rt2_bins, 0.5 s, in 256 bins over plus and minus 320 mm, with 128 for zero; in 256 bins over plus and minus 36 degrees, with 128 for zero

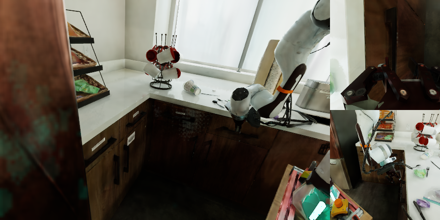R 394 -307 -71, 3 -63 -78, -36 72 -59, 45. Camera 152 653 389, 61 -67 -42, -69 -71 12

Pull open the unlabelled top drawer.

0 128 117 114 128 128 128 168
